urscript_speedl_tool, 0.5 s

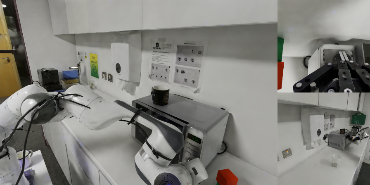R 224 528 505, 43 57 71, -85 -1 52, 1. Camera 577, 1 32 95, 100 -2 0

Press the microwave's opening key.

speedl(in_tool([0.000, -0.002, 0.001, 0.00, 0.00, 0.00]), a=5)
rq_move(255)
